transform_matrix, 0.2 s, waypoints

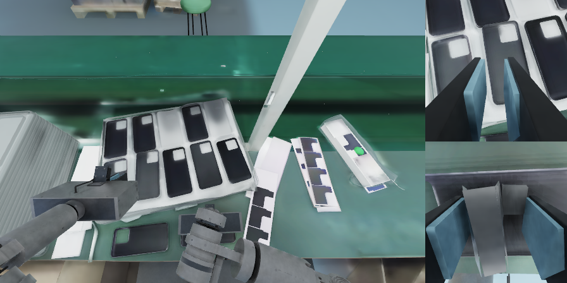R 345 -79 25, 0 1 -100, 4 -100 -1, 41. L 446 157 183, 59 0 -81, 1 -100 0, 13. Camera 316 -82 625, 48 0 -87, 0 -100 1
right matrix: 0.999 0.041 0.003 0.345 0.041 -0.999 0.008 -0.079 0.003 -0.008 -1.000 0.025; gripper: 0.041
left matrix: 0.808 0.009 0.589 0.446 0.009 -1.000 0.002 0.157 0.589 0.004 -0.808 0.183; gripper: 0.013

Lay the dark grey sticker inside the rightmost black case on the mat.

right matrix: 0.999 0.042 0.001 0.346 0.042 -0.999 0.011 -0.079 0.002 -0.011 -1.000 0.022; gripper: 0.039
left matrix: 0.808 0.009 0.589 0.446 0.010 -1.000 0.002 0.157 0.589 0.004 -0.808 0.182; gripper: 0.012
